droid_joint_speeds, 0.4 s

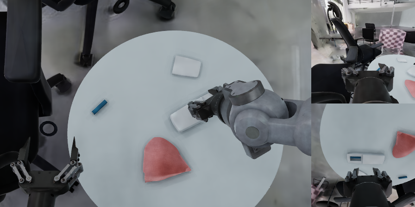R joints -1 30 -68 119 -81 24 -48, 417 -161 55, 44 18 -88, -38 93 -1, 53. L joints 99 -45 -4 -128 -25 0 -36, 358 164 139, 92 -17 -34, -18 -98 0, 89. Camera 107 -2 1051, 30 -5 -95, -18 -98 0

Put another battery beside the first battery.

[-0.04, -0.23, -0.04, -0.04, -0.12, -0.05, 0.22, 0.41, 0.00, 0.00, 0.00, 0.00, 0.00, 0.00, 0.00, 0.00]
